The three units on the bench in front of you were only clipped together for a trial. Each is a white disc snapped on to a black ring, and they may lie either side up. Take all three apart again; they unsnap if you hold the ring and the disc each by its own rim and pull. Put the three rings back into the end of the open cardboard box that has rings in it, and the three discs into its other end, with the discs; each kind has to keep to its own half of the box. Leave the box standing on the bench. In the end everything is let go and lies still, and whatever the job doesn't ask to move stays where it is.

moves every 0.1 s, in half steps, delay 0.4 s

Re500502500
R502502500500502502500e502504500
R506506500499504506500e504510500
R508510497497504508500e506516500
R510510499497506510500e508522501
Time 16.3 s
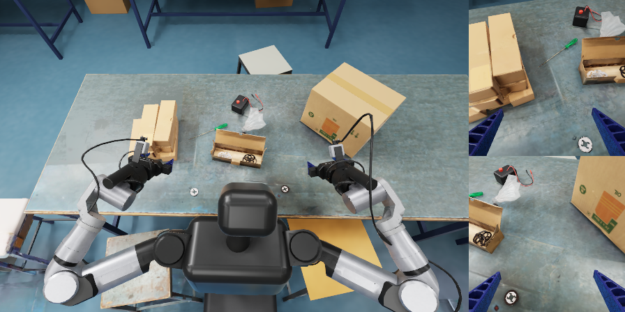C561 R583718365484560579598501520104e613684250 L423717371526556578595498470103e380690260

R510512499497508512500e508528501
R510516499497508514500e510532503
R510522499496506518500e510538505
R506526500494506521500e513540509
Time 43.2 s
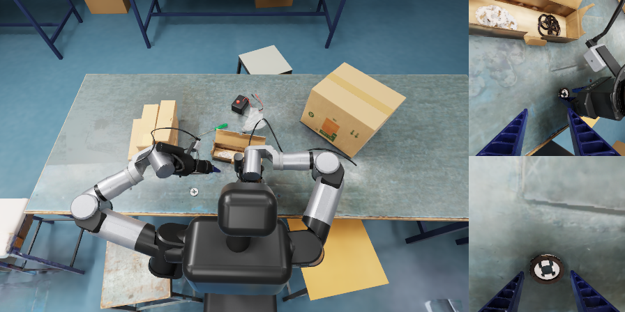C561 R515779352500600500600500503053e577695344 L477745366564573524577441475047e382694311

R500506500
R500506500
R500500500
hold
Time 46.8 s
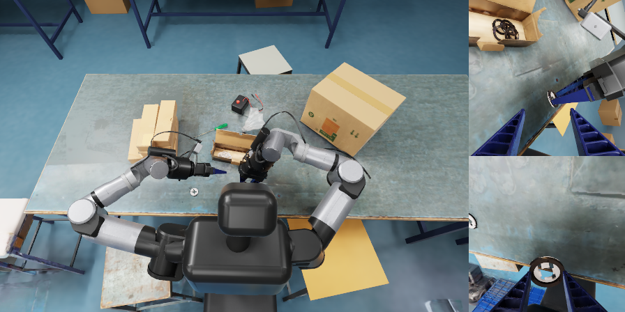C561 R507755354460591490592539490037e592694335 L485739362584550519554424463053e379697306

R487472507489512537490 L510492495502506480500
R487472507489512537490 L510492495502506482500
R488476505487510537490 L508494497502508482500
R489476507487510537490 L508494497502508480500
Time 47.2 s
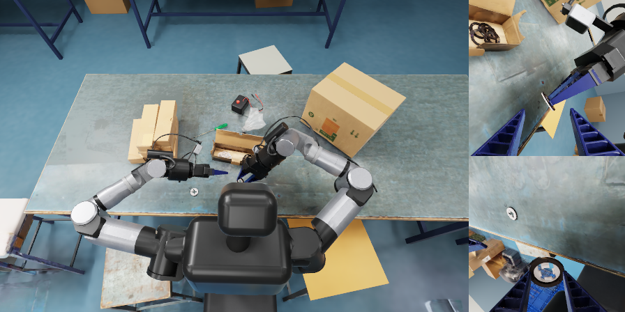C561 R503748355439578487579559481037e599698331 L487737361591539516542419460053e378703305

R491478509487512537490 L508494499502506480500
R491480507489512535490 L506494498502506480500
R496492502492508521490 L502496500501504488500
R496492500492506521490 L502498500501504490500
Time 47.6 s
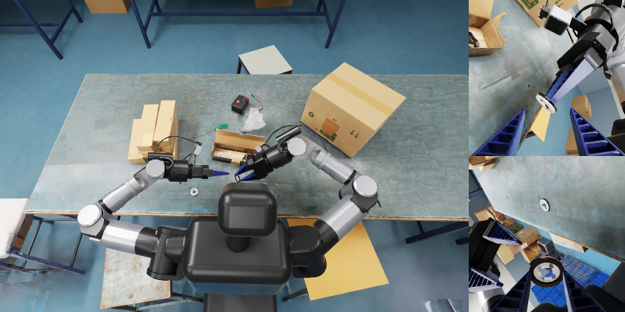C561 R500741357417554486556577469037e605706325 L490735360597524511526415455053e379715305

R492486503492508529490 L504494498503504486500
R494494502492506523490 L504496500501504488500
R496492500492506523490 L502498500501504490500
R496488502492508527490 L504496500503504488500
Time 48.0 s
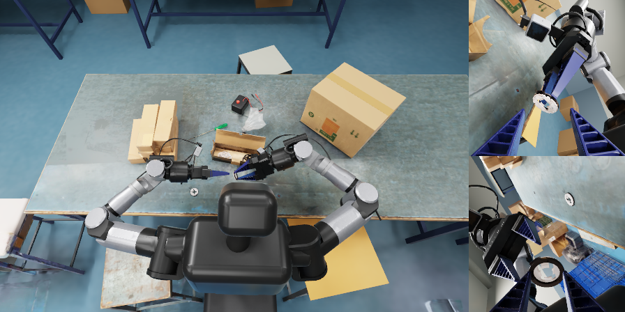C561 R499738358408537489538584461037e608713321 L491734360599513508515413453053e380723305

R496494502492508523490 L504498500501504490500
R496494502492506521490e494550480 L502498500
R496492502492506523490 L504498498
R498496502495504514490 L504498498e504510498
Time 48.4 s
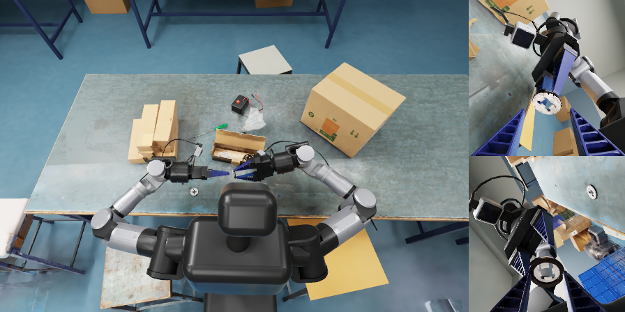C561 R497735358402519492521587456037e609721318 L492733359600505505506413451053e382729306

R500498502498502504490 Le504510498
hold
hold
hold
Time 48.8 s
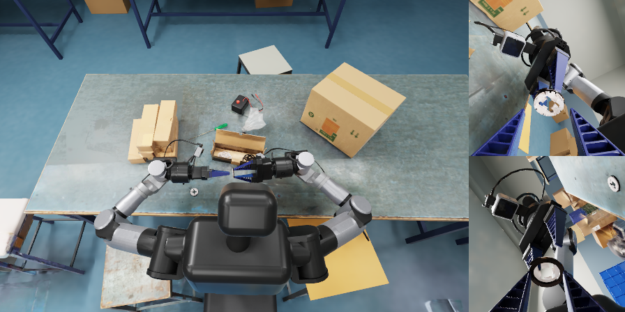C561 R496733358400502496504587451037e608731314 L492733359600500503502413450053e384733306

hold
L502500500
L504498500
L508498499
L512498499
L512498501
L512498501
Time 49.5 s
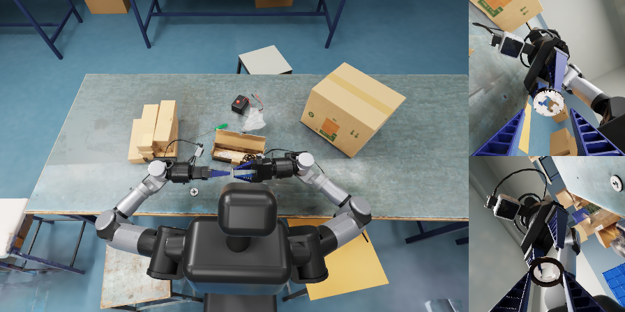C561 R496733359400501497502587450037e608732314 L493733359600500503502413450053e384734306

L508498501
L506500500
hold
hold
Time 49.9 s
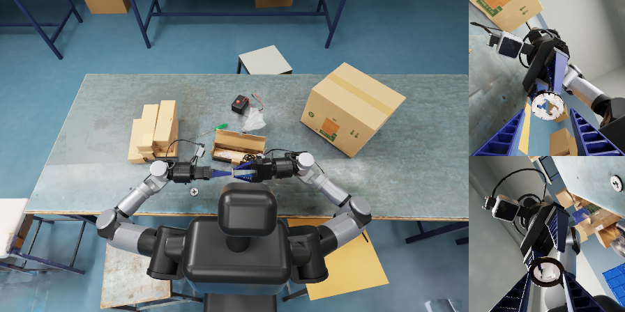C561 R496733359400501497502587450037e608732314 L494733359600500503502413450053e385734307

L500498502502500498476
L500498502502500498476
L500500502500500500486
L500500500500500500494
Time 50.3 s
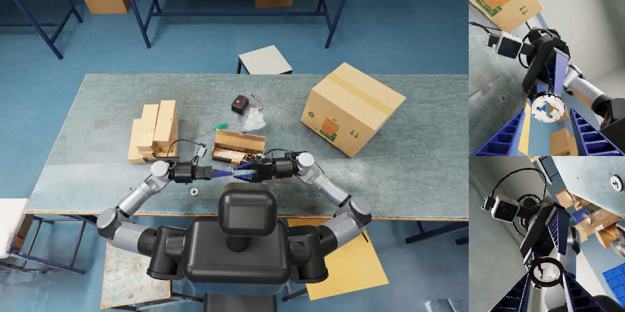C561 R496733359400501497502587450037e608732314 L495733359600500503502413450053e385734307

L500500500500500500494
L500500500500500500494
L500500500500500500504
hold
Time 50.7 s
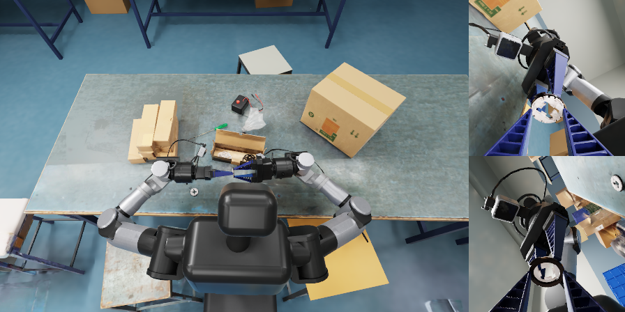C561 R496733359400500497502587450037e608732314 L496733359600500503501413450037e385735307

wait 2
L498500500
R502500500 L496500500
R508500499 L492500501
R512500501 L488500501
R510502505 L490500505500498500490
R506500501 L494500500500498500504
R506498500 L494500499
R504498500 L496500500
R502496502e498510496
Re498510496
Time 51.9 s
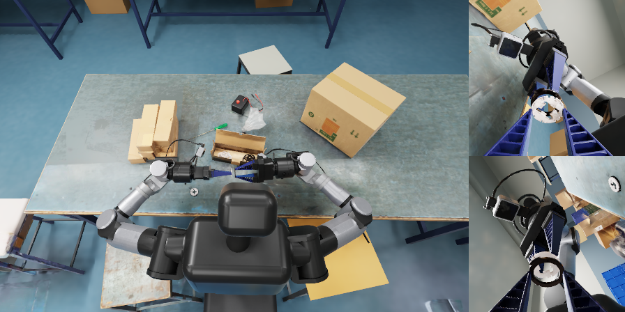C561 R498733359400501497502587450037e608732313 L494733359600499503501413450036e385734306

hold
hold
hold
R502502504500500498490 L488500499
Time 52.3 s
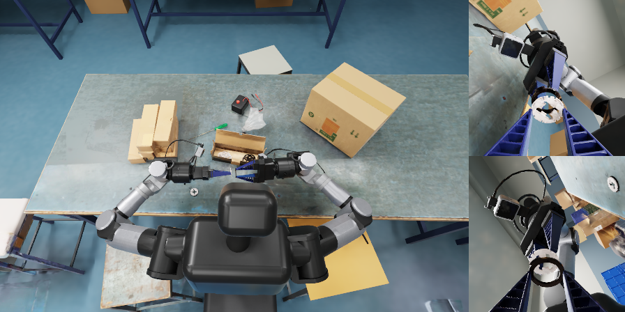C561 R499733359400501497503587450037e608733313 L493733359600500504501413450036e384734306

R503504508500500496490 L478500500
R508512523504500482490 L472504504499498508500
R515518537509498467490 L472504506499496514500
R518516545513498461490 L472504506500496520500
R518518545511498461490 L473506508498494526500
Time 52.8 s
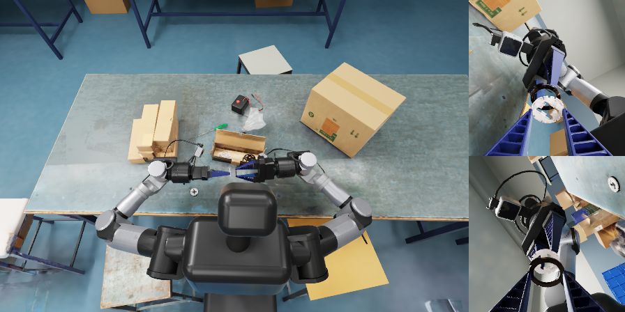C561 R499733359400501497503587450037e608732313 L492732358600499503501414450036e384733305

R518518545511500461490 L475504512500494528500
R518518545511500461490 L477504512502494526500
R518516543511498461490 L477506514500494526500
R516516545511498461490 L477506516500494528500
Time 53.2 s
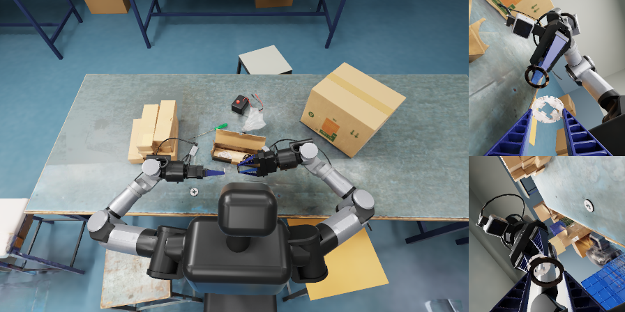C561 R502737366403524496523586455037e608722319 L486734360599511506513414451036e381726304

R516516543511498461490 L477506518500494528500
R516516543511498461490 L479506518500494528500
R516516545511498463490 L479506518500494526500
R516516545511498463490 L477506518500492526500
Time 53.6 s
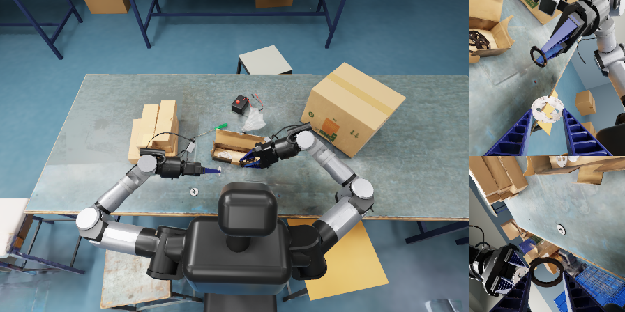C561 R506742375414551498548579461037e603711327 L481735363595531510532418452036e378712304

R518516543511500461490 L477506518500492528500
R518516543511500461490 L479506518500494528500e510486519
R515520541511498461490 L479504518500494526500e510496525
R515524539511498461490 L481502518500494524500
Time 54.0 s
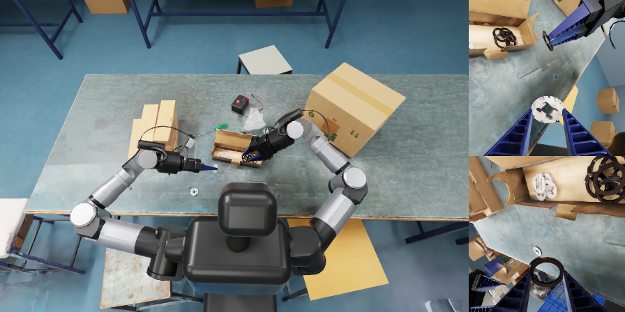C561 R509746383429571501566567467037e597704333 L477736366587547514547425454036e378703305

R513528535511498461490 L482504520500494526500
R513534531509500461490 L480504520500494526500
R510540521509500461490 L479504518500496526500
R509542515511498461490 L480504520500494526500
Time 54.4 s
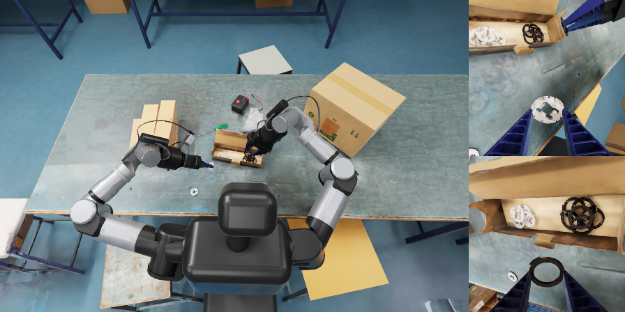C561 R514751393455589508585545473037e584696340 L471738370574565519566437458036e380699309

R505546508511496461490 L482504520500494526500
R502546504511498461490 L481504518498494526500
R502546500509498461490 L479504518498494526500
R502544500509498461490 L480504520500494526500
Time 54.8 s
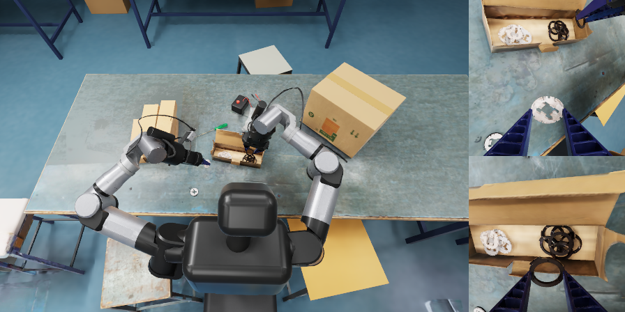C561 R516759398482597514595521475037e572693345 L466740374558578521579452462036e384698316

R502532502506498473490 L480504520500494526500
R500520502505498486490 L479504518500494526500
R502508504503500494514 L479504518500494526500
R498502500500500498512 L479504518498494528500
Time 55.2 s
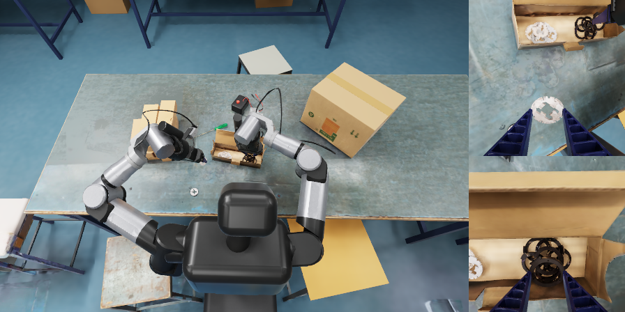C561 R517767399506598520597499477037e561693347 L462741377543587523587466466036e388697322

R498494500500500500508 L480506520498492528500
R498492500 L480504520500492526500
R498466500 L479504518500494526500e534472519
R498442500 L479504518498494526500e536468519
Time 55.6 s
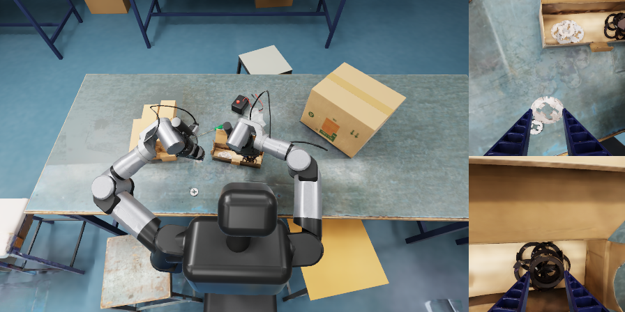C561 R517772399519595523596486478043e554695347 L457742381521595524595486471036e395695330

R498426496502500504500 L492506523500494520500
R497426486500500506500 L506510524501496512500
R497432482500500506500 L510510521501498508500
R494448470496496518500 L530514528e540482517
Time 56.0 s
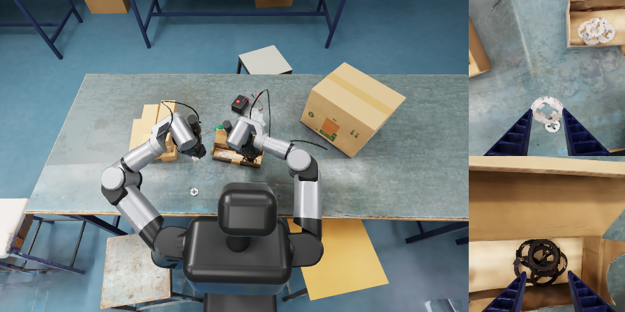C561 R517768399519595523596486478047e554693347 L453743385501597524597505475036e403692336

R495460460492494529500 L551516534e552480522
R498476472496496522500 L538510525
R493486466494496525500 L538510523
R492488454491494533500 L553514530
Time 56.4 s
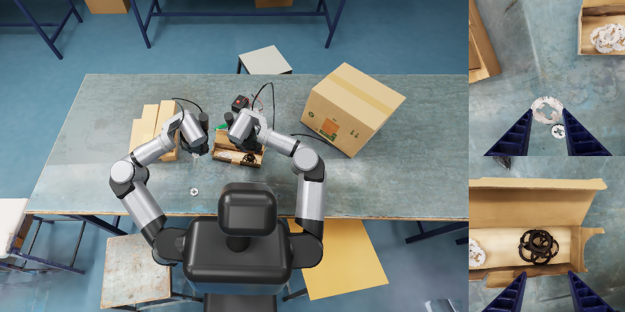C561 R517755396514596522597491478047e558687345 L454745390493597524597513477036e410691340

R500492470494498523500 L540512521
R498494470494496523500 L534510521e539486509
R493490460493494535500 L546512528e553486512
R499490458491494539500 L553516532
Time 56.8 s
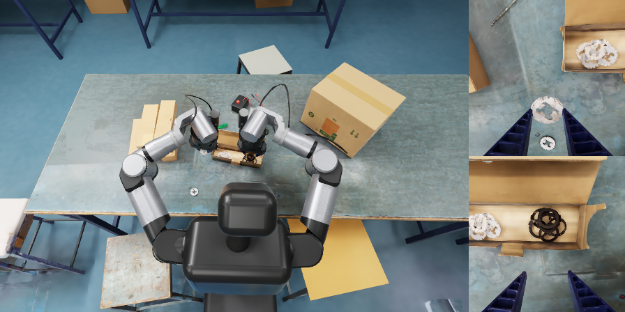C561 R516750389498598518598506481047e570685343 L462747395492597524597514478036e417689344

R496492456489494539500 L549518530
R495492462489496539500 L542524525
R497492466489496537500 L540528523
R497494468489494537500 L530540518
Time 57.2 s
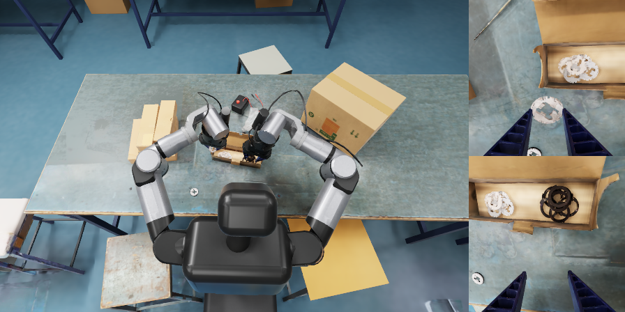C561 R516748381473596511594529483047e585688338 L473751400492597524596513477036e429688347

R498494470491494539500 L521550514
R500496476494498523500 L509554507
R503498484497502506500 L504548502
R497494486 L500540500
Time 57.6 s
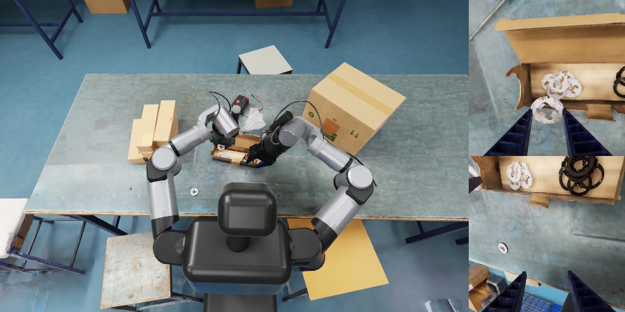C561 R515746373447585502583553484047e598695331 L482756405492597524596513477036e439691350

R499496490 L502534500
R497496492 L500528500
R500498494 L502522498
R500498496 L502514500
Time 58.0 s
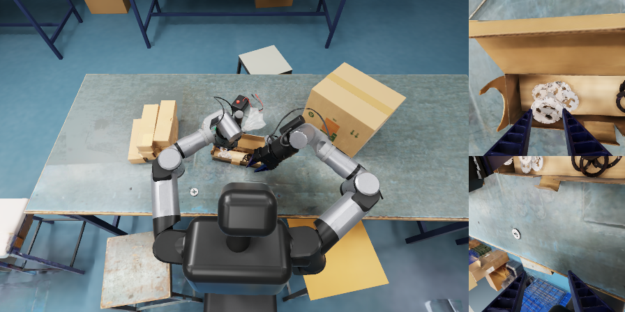C561 R515745368436577498576563483047e604698327 L484765407492597524597513478036e442696351

L500512500
L500514500
L500514500
L500514500
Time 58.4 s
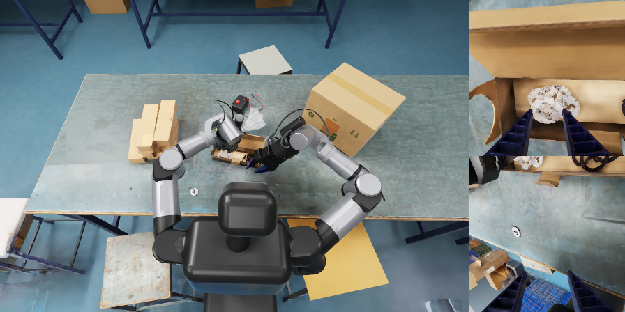C561 R515745367436577498576563483047e604698326 L484770407492597524597513478036e442698351

L500514500
L500512500
L500506498
hold
